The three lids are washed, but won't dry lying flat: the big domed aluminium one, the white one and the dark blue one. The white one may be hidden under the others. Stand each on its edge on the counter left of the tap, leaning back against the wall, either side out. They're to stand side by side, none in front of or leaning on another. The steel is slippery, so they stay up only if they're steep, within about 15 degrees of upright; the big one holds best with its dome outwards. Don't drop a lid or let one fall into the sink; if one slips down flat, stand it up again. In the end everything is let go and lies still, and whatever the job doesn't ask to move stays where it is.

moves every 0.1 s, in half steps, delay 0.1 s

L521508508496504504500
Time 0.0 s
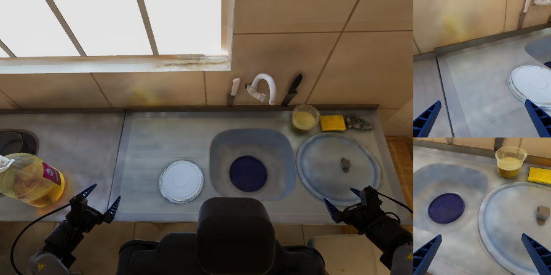C563 R603730310470558576594503534101e599706199 L401730316540528587590502457101e413738216

L543516518492508505500
L570524528487512509493e479472482
L585528535485516513493e465462481
L600538532479518514491
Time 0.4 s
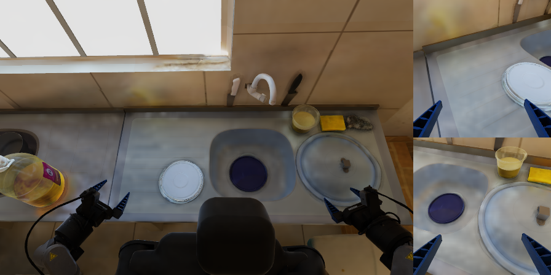C563 R603730310470558576594503534101e599706199 L410733321543536583588503452097e410736216

L601538535479518514494
L603534537483520515492
L603532539483520515494e430472564
L605532539483520515492e425466586
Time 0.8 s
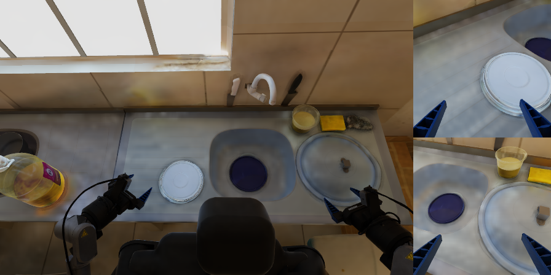C563 R603730310470558576594503534101e599706199 L430741328548552571582503442087e400731223

L605534537483522515494
L603532537483522515492
L603532539483520515494
L591528536485518513493
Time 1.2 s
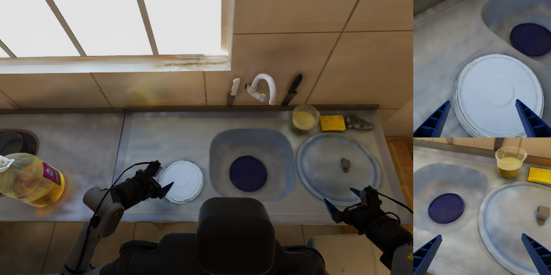C563 R603730310470558576594503534101e599706199 L454750337550568554572501431076e388725248

L580522531487518511495e497468628
L558516523491512509500e500466596
L539512517493508507500
L519506510498504504500
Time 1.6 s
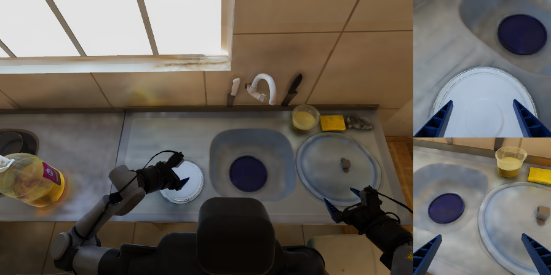C563 R603730310470558576594503534101e599706199 L465754342550574544567500425072e387721267

L508498505
hold
hold
hold
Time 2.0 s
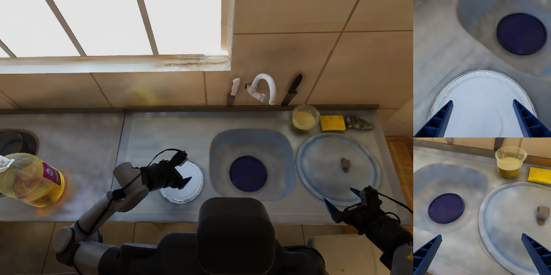C563 R603730310470558576594503534101e599706199 L467754342550575544566500425072e389722273

hold
L519512516
L536526531
L552538545
L562544551e545518562
L555542543e538510549
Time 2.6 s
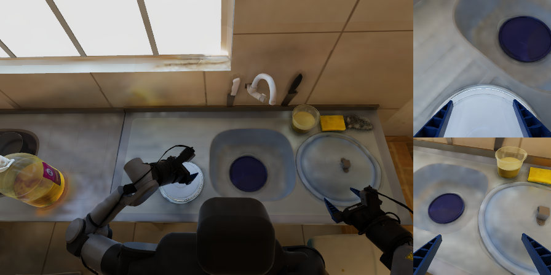C563 R603730310470558576594503534101e599706199 L475760350549575544566501425072e394726278

L541538534
L522538520
L509540507
L493532493
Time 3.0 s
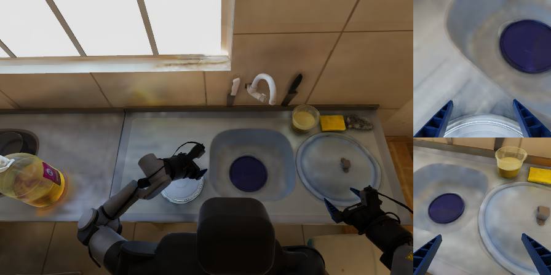C563 R603730310470558576594503534101e599706199 L482769356550575544566501425072e400729283

L483522485
L475508482
L472502478
L460500469
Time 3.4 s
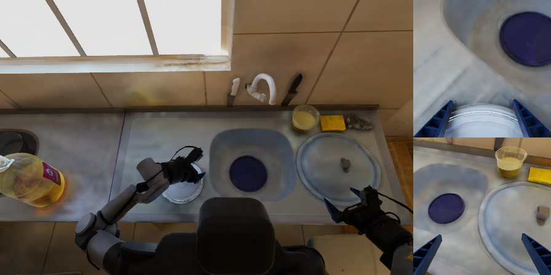C563 R603730310470558576594503534101e599706199 L479771353550575544566500425072e398729279

L449502460
L444502455
L444502455
L444502455
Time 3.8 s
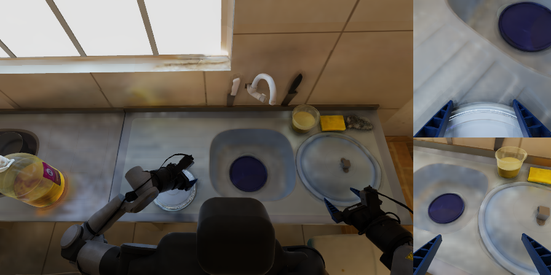C563 R603730310470558576594503534101e599706199 L470771345550575544565500424072e390725269

L444502455
L444502453e472468431
L442502453e478466428
L444502453
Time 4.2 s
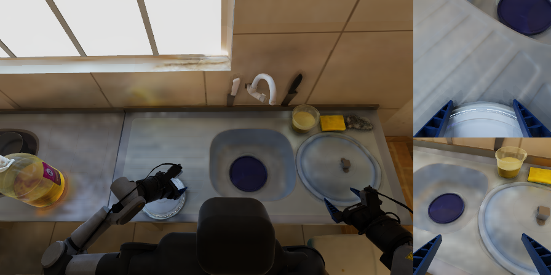C563 R603730310470558576594503534101e599706199 L459770335550575544565501424072e383717256

L444502453
L444502453
L442504453
L453502462
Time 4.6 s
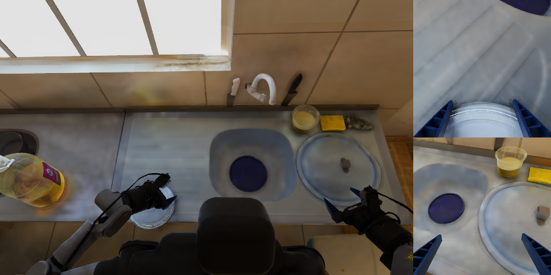C563 R603730310470558576594503534101e599706199 L447770325550574544565501424072e380708241

L462504469
L470502475
L474502480
L487474491504500494500
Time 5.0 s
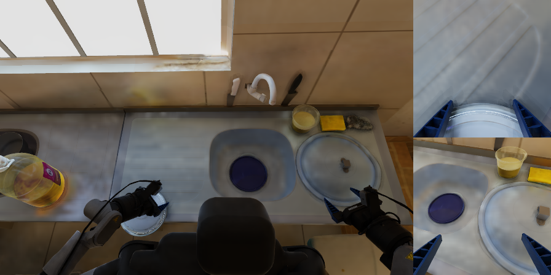C563 R603730310470558576594503534101e599706199 L442770320550575543565501424072e381703232

L496448502511500487500
L475442490523504490500e537518423
L450448474530506497500e557528396
L423462457536508503500
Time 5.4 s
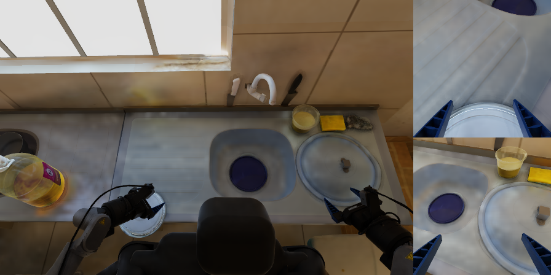C563 R603730310470558576594503534101e599706199 L439760318557566550562506422072e386705221

L406472448542512507500
L397476441543512510500
L397474441543510510500
L409478440543512514500
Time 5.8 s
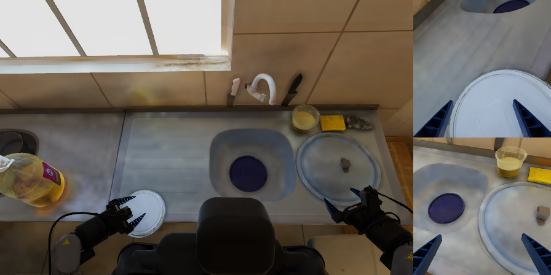C563 R603730310470558576594503534101e599706199 L419753305560550562549538422072e403713203

L421482439545514520500
L441488441544512526500
L457494440542512532500e534494473
L473500442537512535500e537484469
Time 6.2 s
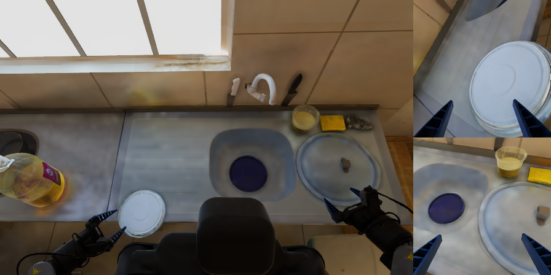C563 R603730310470558576594503534101e599706199 L408751294560540569532567433072e412718199

L483508438533510535500
L489508441535508535500
L489508443535508537500e544496478
L492522455533508535500e528490482
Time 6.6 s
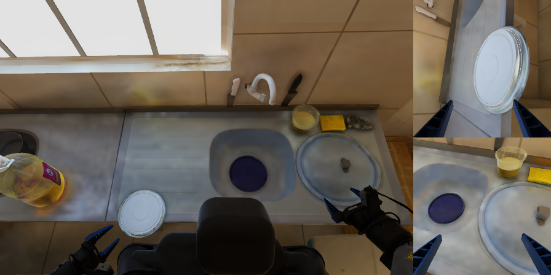C563 R603730310470558576594503534101e599706199 L405752280556536575501590457072e421719194

L495540465528508530500
L497546484520506520500
L498544496515504513500e496506504
L500524500507502507500e494496499
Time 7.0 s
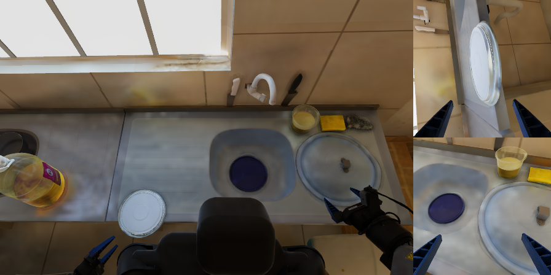C563 R603730310470558576594503534101e599706199 L404760276554533578484594472072e424719193

L498508498
hold
hold
hold
L507510515500500500485
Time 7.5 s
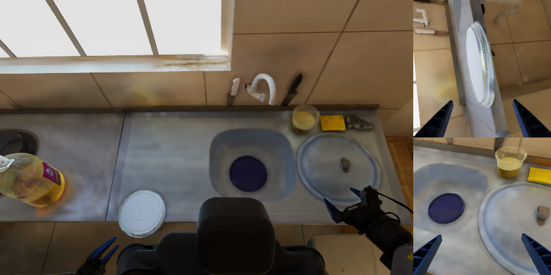C563 R603730310470558576594503534101e599706199 L404762276554532578482595473072e423719193

L516520529500500500485
L523520536500500500484e494494499
L523516534500500500491e488484495
L524514526498502500491
